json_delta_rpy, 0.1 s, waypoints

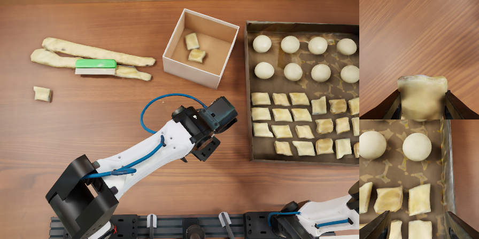R 315 -528 125, 64 -1 -77, -2 -100 0, 51. L 219 -23 102, 12 -10 -99, -68 -73 -1, 36. Camera 38 27 919, 29 0 -96, -2 -100 -1

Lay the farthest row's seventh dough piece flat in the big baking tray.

{"right": {"position": {"x": 0.0, "y": 0.1, "z": 0.2}, "rotation": {"roll": 0.1, "pitch": 0.1, "yaw": 0.0}, "grip": 0.56}, "left": {"position": {"x": -5.5, "y": -37.4, "z": -11.9}, "rotation": {"roll": 0.5, "pitch": 2.4, "yaw": -10.7}, "grip": 0.36}}
